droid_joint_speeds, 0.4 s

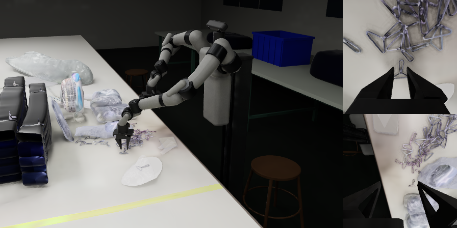R joints -53 74 -74 -141 -6 59 -57, 306 -189 152, 0 -1 -100, 100 -3 0, 89. L joints -46 5 -60 -58 -35 19 -71, 519 14 21, -1 0 -100, -93 37 1, 30. Camera 857 1705 830, -31 -89 -34, -94 33 0

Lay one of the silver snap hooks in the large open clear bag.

[0.00, 0.00, 0.00, 0.00, 0.00, 0.00, 0.00, 0.01, 0.03, -0.03, 0.02, 0.05, -0.03, -0.02, 0.02, 0.67]
